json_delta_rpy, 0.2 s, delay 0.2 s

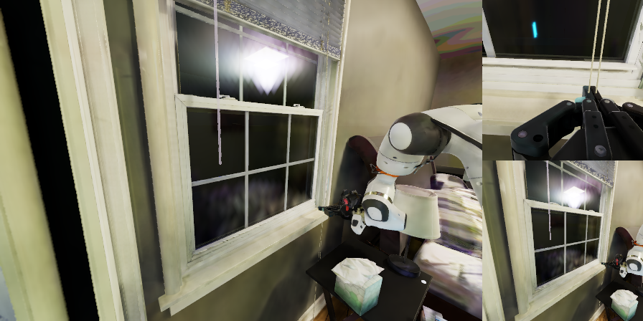R 521 -417 257, 97 -11 -22, -11 -99 -1, 4. Camera 217 514 706, 70 -69 -20, -70 -71 0

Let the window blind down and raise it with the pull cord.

{"arm": {"position": {"x": 1.8, "y": 0.0, "z": 14.1}, "grip": 0.00}}
